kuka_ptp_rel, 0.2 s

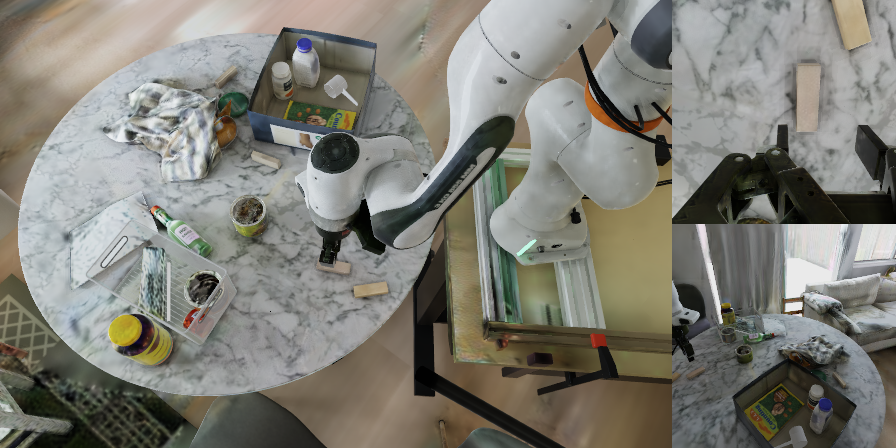R joints 28 0 -13 -149 -1 151 25, 423 118 114, 0 0 -100, 16 99 0, 53. Camera 395 498 992, 3 -45 -89, -100 -7 0

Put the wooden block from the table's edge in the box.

PTP_REL {A1 -0.12, A2 4.44, A3 0.41, A4 0.05, A5 2.28, A6 4.34, A7 -2.15}
GRIP(52.8)
